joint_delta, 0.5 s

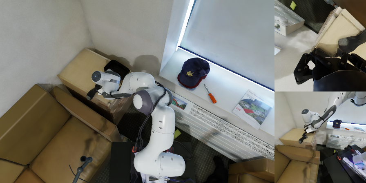R joints -5 50 42 -98 -73 131 74, 630 323 106, 36 -15 -92, 1 99 -15, 89. Camera -82 108 1365, 46 1 -89, 1 -100 0

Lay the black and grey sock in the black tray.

R628574487646521397590501
